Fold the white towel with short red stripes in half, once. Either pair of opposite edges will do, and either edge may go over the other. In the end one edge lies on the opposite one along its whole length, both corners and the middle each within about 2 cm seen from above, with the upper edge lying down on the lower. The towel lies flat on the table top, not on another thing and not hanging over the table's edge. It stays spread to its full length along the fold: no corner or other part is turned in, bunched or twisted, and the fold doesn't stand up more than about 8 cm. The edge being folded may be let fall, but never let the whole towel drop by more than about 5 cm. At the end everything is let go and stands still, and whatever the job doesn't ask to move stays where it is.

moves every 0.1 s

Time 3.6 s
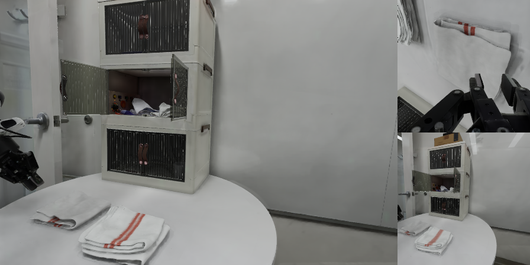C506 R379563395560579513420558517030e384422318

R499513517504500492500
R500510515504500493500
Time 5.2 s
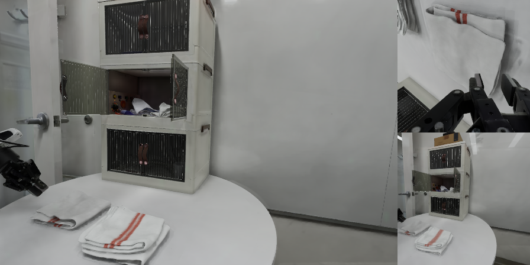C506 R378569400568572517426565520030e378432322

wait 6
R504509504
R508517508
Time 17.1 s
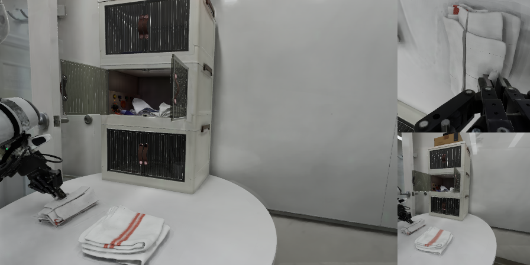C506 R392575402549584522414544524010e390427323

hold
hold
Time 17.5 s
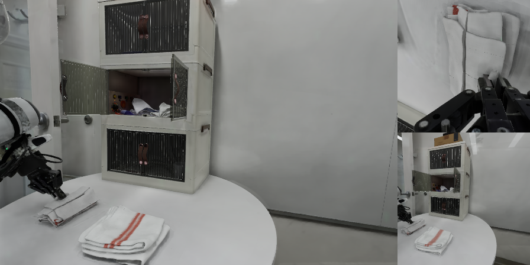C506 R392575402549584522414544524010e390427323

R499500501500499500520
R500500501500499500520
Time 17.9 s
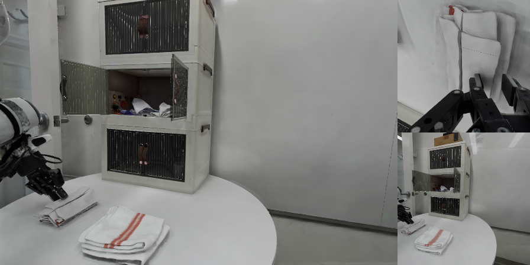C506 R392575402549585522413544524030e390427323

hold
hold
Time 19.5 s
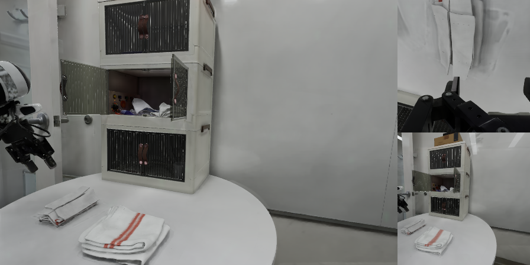C506 R380552402534589529407527524078e394410312

R500496483497502502509
R500499486497502502500
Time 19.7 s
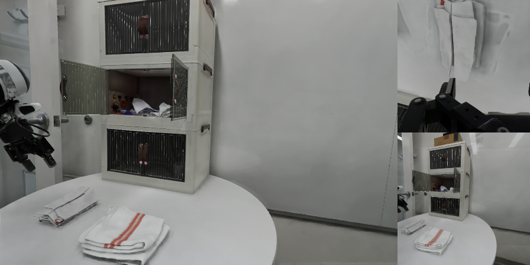C506 R380552400533590528407527524087e395409311

R499498488498501502500
R500496491
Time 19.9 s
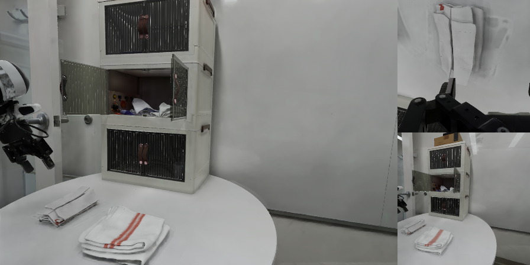C506 R380552399533591527407526525087e395409311

R500495494
R500496497
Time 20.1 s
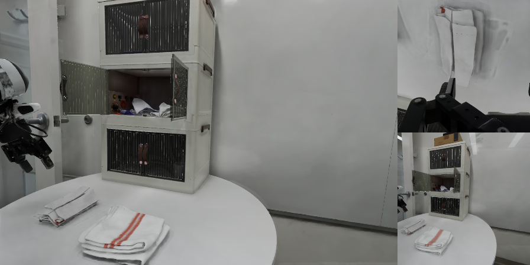C506 R380552398532591527407526525087e395408310

R500497499
hold
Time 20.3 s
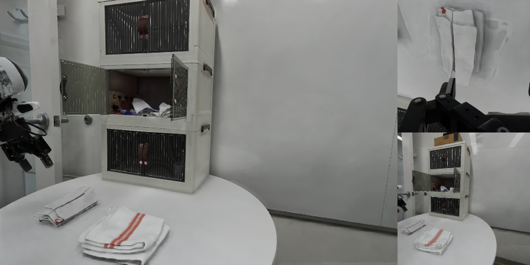C506 R380551398532591527407526525087e395408309

hold
R500502501
R500502501
R500502501
R500502501
R500502501
R500502501
R500502501
R500502501
R500502501
R500502501
R500501501
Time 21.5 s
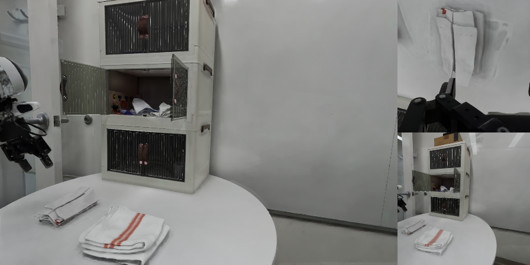C506 R380551397532591527407526525087e395408309

hold
R500500502
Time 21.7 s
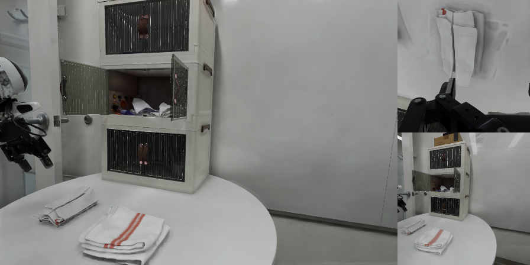C506 R380551397532591527407526525087e395408309

R500500502
R500500502
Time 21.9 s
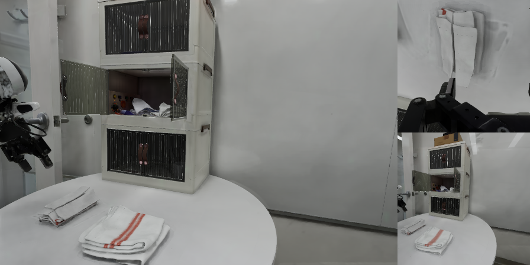C506 R380551397532591527407526525087e395408309

R500500502
R500500502
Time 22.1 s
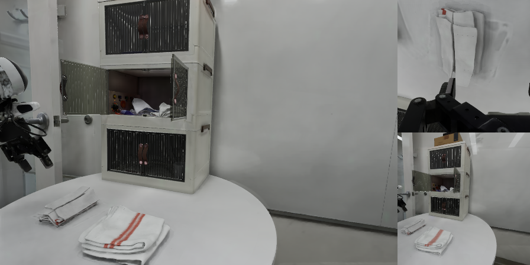C506 R380551397532591527407526525087e395408309

done
